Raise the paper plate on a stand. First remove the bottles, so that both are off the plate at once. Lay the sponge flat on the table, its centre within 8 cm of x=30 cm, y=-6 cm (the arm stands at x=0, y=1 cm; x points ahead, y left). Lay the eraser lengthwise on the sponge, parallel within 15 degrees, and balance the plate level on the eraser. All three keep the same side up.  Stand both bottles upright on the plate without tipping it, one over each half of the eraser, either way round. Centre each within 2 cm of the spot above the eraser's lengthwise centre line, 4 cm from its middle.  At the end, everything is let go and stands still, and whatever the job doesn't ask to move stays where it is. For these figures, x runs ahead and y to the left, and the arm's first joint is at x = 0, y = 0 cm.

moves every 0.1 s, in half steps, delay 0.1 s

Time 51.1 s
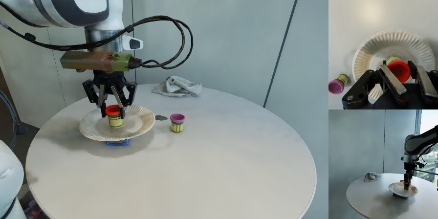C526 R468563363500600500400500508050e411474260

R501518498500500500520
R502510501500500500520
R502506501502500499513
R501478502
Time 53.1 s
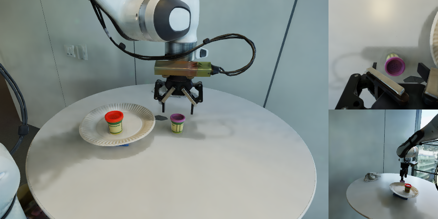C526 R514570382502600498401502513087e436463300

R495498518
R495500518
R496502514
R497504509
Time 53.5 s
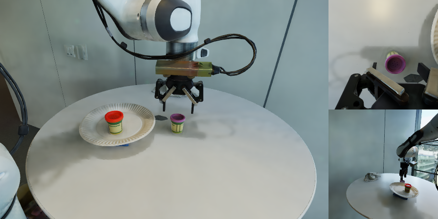C526 R515569384501600500401501513087e437463301

R498504507
R497504503
R497500503
R496498501
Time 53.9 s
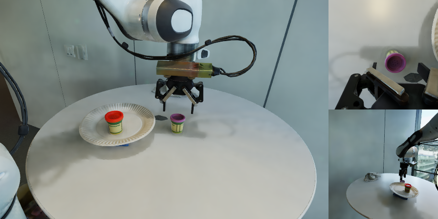C526 R515570384500600500401500514087e437463302

R496498501
R496498499
R496498499
R495498497
R497498497
R497498497
R497498497
R499508498
R502516501
R502534501
R502550501
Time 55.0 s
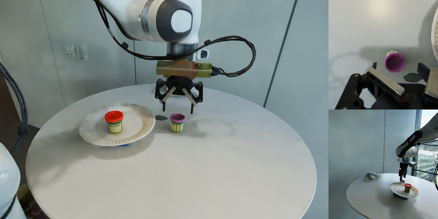C526 R514571385500600500401500513087e438463302

R505556503
R506554505
R507540504503500497460
R507528502503500497460
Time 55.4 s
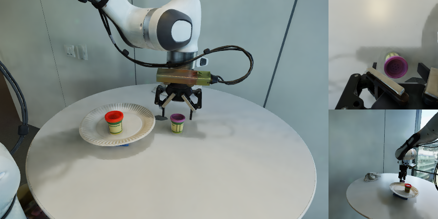C526 R514576385499600498401499514087e439464305

R507516502503500497460
R505512503503500497460
R505510503505500496460
R505510503505500496460
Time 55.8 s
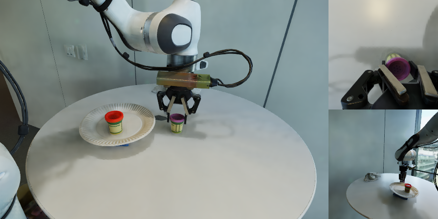C526 R514578385499600498401499514052e440464306

R504482501503500497460
R501454498502500499460
R486414496502500499460
R471374494
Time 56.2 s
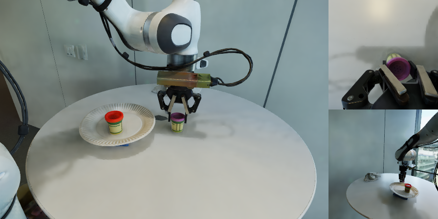C526 R515577386500600499401500514051e439464305

R437366492
R411372489498498499490
R374408484
R351442478495498497490
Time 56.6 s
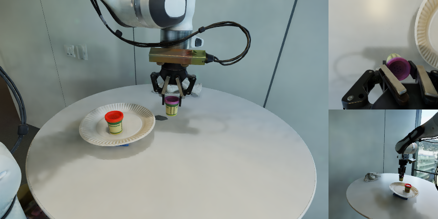C526 R507561387499600501401499511051e434463297

R339476471
R335496466495498497490
R354508465
R373512465
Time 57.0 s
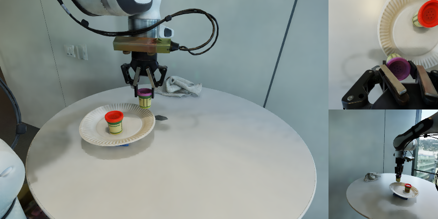C526 R484557387499600500400499508051e426463286

R410514471
R441514476499504498490
R469508482
R486502489501506498490
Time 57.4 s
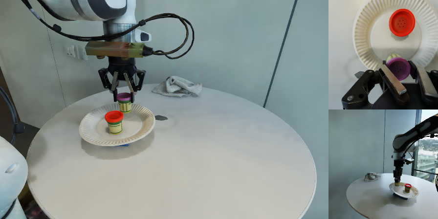C526 R470560384499600499400499506051e422465279

R494496495501506498490
R496492499501506498490
R496490499501506498490
R496490499501506498490
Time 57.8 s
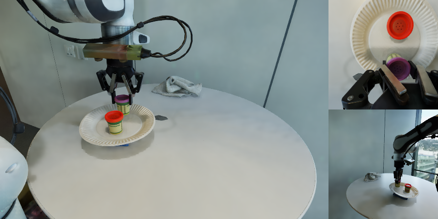C526 R470561383499600499400499506051e422465278

R496492499
R498494499
R497498497
R499500496
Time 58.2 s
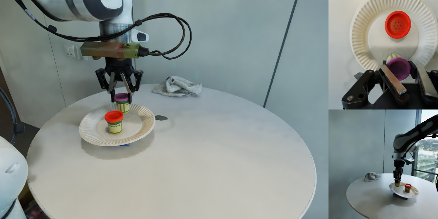C526 R469560383500600500400500508051e421465277

hold
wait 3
R504516499
R503532497
R504540499
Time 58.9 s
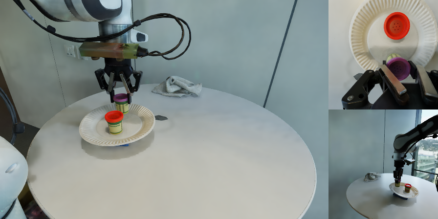C526 R469560383500600499400500509051e421465276

R506542500
R507532504501500498519
R510520505501500498519
R510512505501500498519
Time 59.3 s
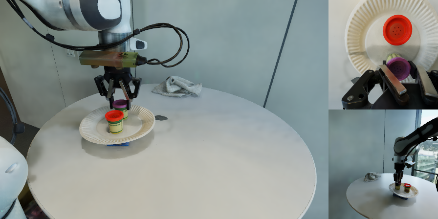C526 R468565382500600499400500509051e421465277

R510506505499500498512
R510480505
R510454505
R509412503499500498507
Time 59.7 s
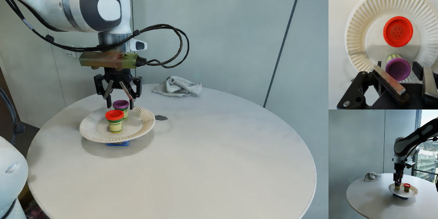C526 R468565382500600500400500509070e421465277

R506378500498500499507
R505370496498500501512
R503376495498498501507
R501408496496498501509
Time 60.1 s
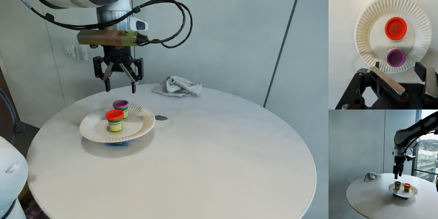C526 R469550383501600502400501509081e420466274

R499436496
R497466497494498502500
R498484499494498502500
R498492499494498502500
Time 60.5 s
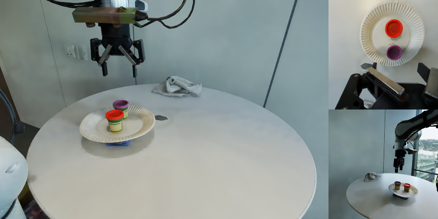C526 R470541383501600502400501509087e419467272

R498494499494498502500
R497494497494498502500
R499494496494498502500
R500494500
R501496502
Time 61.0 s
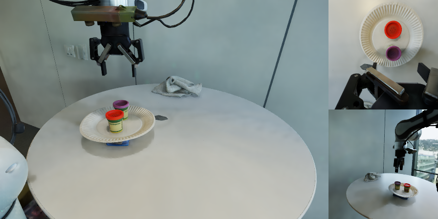C526 R469540382501600501400501509087e419467272

R503498503
hold
hold
hold
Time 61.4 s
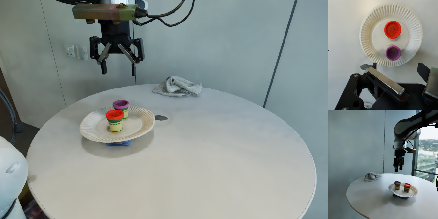C526 R469540383500600500400500509087e420466273

hold
hold
hold
hold
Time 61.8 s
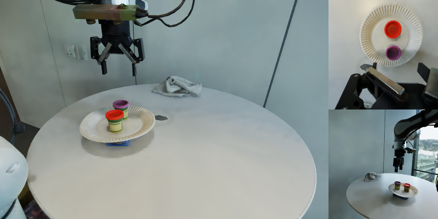C526 R469540383500600500400500509087e420466274

hold
hold
hold
hold
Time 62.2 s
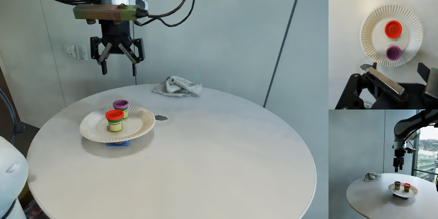C526 R469540383501600499400501508087e420466274

hold
hold
hold
hold
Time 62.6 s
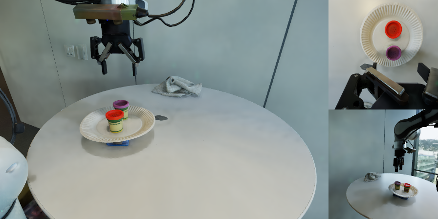C526 R469540383501600500400501508087e420466274

done
